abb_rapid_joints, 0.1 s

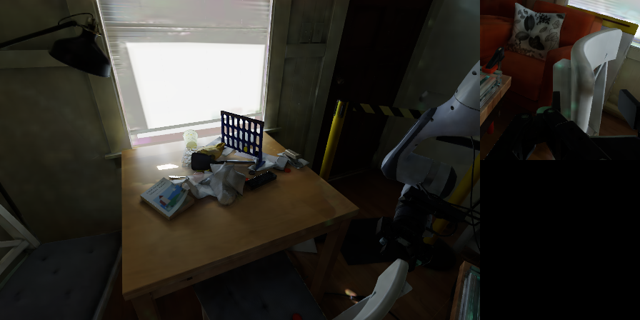R joints -12 24 -27 -146 49 83 -10, 261 22 143, -7 98 -16, 97 11 22, 63. Camera 297 581 662, 59 -62 -52, -72 -69 2
MoveAbsJ [-12.3,24.1,-26.8,-145.6,49.4,83.1,-9.6], vmax, fine, tool0;
g_MoveTo 62.5;

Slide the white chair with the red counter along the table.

MoveAbsJ [-11.0,23.0,-26.1,-148.2,50.8,85.8,-10.0], vmax, fine, tool0;
g_MoveTo 61.8;
